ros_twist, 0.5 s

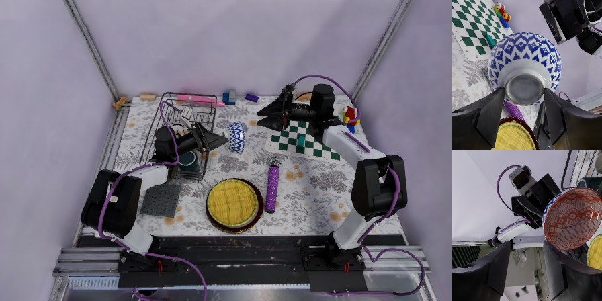R 371 -67 304, 22 97 -7, 2 -7 -100, 45. L 342 62 225, 48 -88 3, -56 -28 78, 50. Camera -185 50 917, 57 0 -82, -1 -100 0

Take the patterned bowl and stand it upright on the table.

right_twist: {linear: {x: -0.001, y: 0.000, z: 0.000}, angular: {x: 0.00, y: 0.00, z: 0.00}}
right_gripper: {position: 0.044}
left_twist: {linear: {x: 0.000, y: -0.001, z: -0.001}, angular: {x: 0.00, y: 0.00, z: 0.00}}
left_gripper: {position: 0.010}
